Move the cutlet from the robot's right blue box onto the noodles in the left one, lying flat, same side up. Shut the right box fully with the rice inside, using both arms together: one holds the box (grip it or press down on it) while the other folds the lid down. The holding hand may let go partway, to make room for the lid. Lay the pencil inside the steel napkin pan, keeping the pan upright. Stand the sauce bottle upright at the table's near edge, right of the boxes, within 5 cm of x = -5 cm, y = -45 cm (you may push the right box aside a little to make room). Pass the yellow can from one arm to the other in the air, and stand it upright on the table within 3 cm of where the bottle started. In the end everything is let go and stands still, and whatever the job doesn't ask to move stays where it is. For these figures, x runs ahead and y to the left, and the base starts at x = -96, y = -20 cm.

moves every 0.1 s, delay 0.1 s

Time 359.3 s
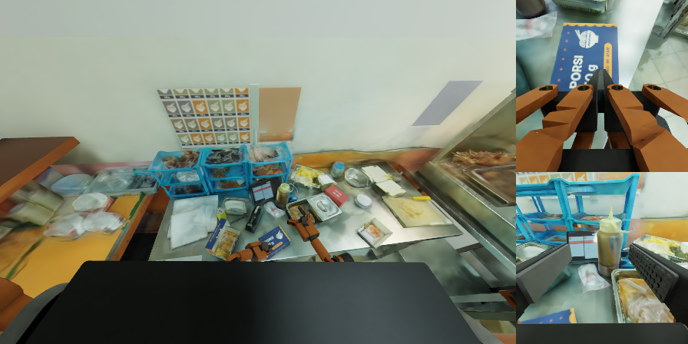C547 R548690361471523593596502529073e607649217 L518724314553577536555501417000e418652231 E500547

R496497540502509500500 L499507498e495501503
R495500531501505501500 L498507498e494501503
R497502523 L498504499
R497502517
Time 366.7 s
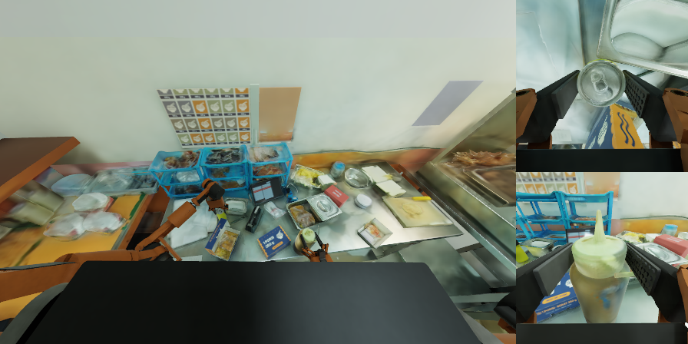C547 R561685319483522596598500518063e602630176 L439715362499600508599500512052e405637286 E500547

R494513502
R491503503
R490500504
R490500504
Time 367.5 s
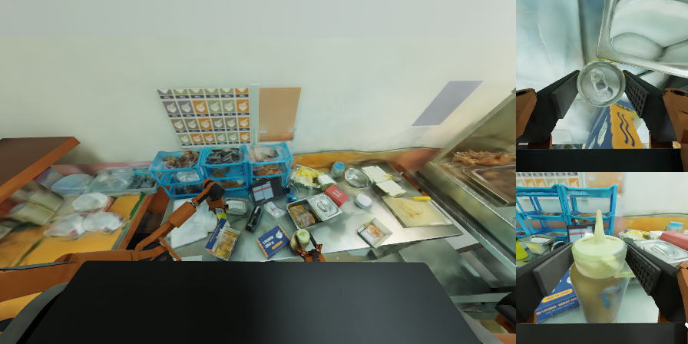C547 R556690320483522596598500518063e598633179 L439715362499600508599500511052e405637286 E500547

hold
R500502501
R500504501
R500505500
R500504500
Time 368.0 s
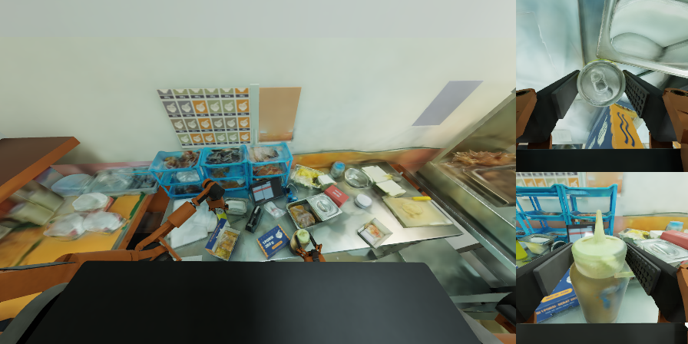C547 R556691320483522596598500518063e598634179 L439715362499600508599500511052e405637286 E500547

R500503500
R500503501
R500504501
R500500500
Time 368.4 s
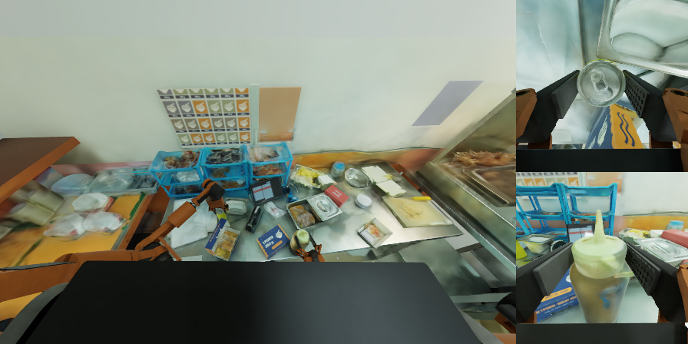C547 R556692321483521596598500518063e598634180 L439715362499600508599500511052e405637286 E500547

R500500500
hold
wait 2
R500501500500500500514 L500490500
R500501500500500500511 L500480500
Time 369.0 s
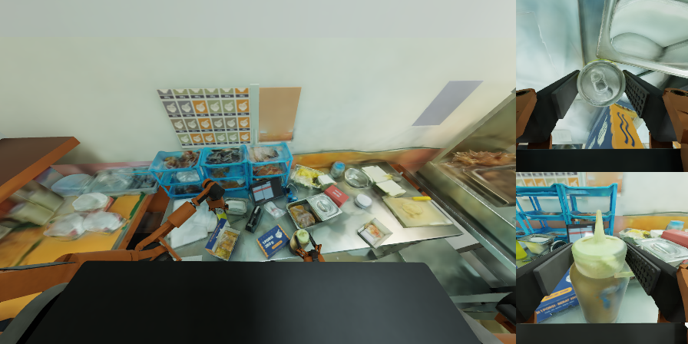C547 R556692321483521596598500518063e598634180 L439715362499600508599500512052e405637286 E500547

R500500500500500500510 L508472497
R500501500500500500506 L516467495499498500490
R503498486 L530471491499497500490
R505494472 L541476488499497500490
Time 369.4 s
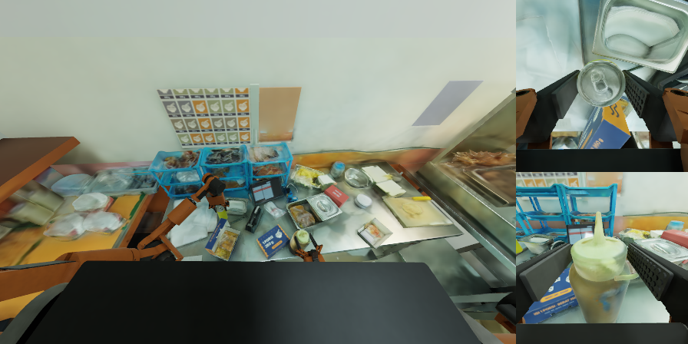C547 R556691320483521596598500518071e598633179 L443703360499600507599500514052e408636288 E500547

R499491465498498499500 L546481488499498500490
R493487464497496497500 L547483490500498500490e526491509
R471484488494493495500 L547483492501497500490e523489511
R450483513491490495500 L547484494
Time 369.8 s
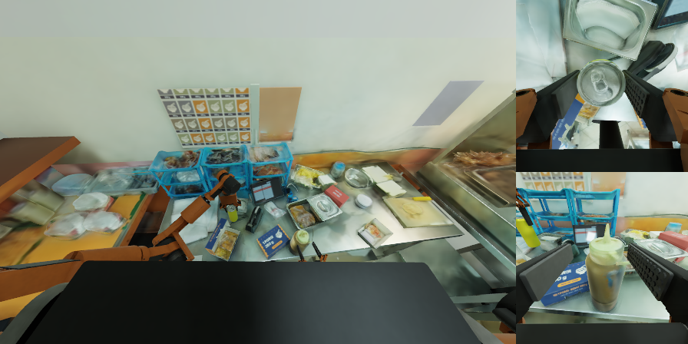C547 R553687308479525595598498522071e600627171 L462695355499600506598500519052e420633290 E500547

R443487528491490496500 L546485495501498500490
R444493533492491496500 L545485495
R445496538492490497500 L538488495501498500490e516484514
R447500538491490497500 L530490497e507484516
